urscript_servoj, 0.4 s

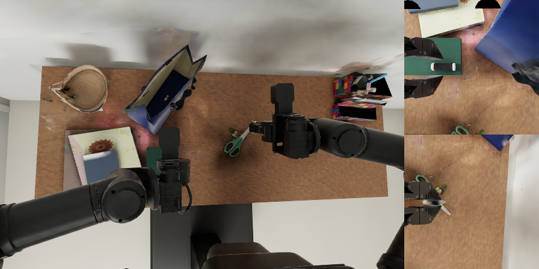R joints -86 -47 93 -122 -156 15 -79, 384 -94 119, 18 2 -98, 9 -100 -1, 10. L joints 63 106 54 -150 160 12 76, 268 183 120, 10 0 -99, 0 -100 0, 34. Camera 301 204 848, 7 -16 -99, -1 -99 16
servoj([-1.4970, -0.8187, 1.6256, -2.1286, -2.7199, 0.2647, -1.3856]) # right
rq_move(231) # right
servoj([1.0961, 1.8467, 0.9401, -2.6115, 2.7926, 0.2145, 1.3241]) # left
rq_move(175) # left

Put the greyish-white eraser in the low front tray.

servoj([-1.5929, -0.9563, 1.6876, -2.0333, -2.7113, 0.6561, -1.2799]) # right
rq_move(255) # right
servoj([1.1241, 1.9957, 0.9567, -2.5841, 2.7754, 0.1735, 1.2693]) # left
rq_move(133) # left
